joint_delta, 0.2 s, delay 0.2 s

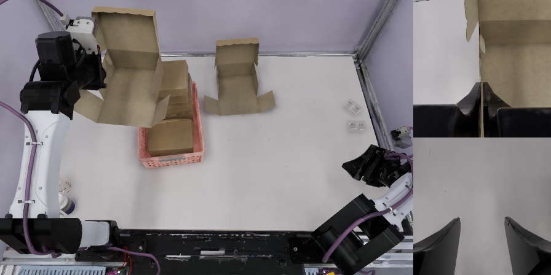R joints -57 63 40 -46 -54 -32, 210 -390 127, 78 27 -56, -1 -89 -45, 50. L joints 0 75 92 -46 5 4, 368 297 350, 86 -9 -50, -10 -99 -1, 2. Camera -175 11 956, 50 2 -87, 1 -100 -2

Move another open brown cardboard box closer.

R500500500500500500501 L351437439496344411498
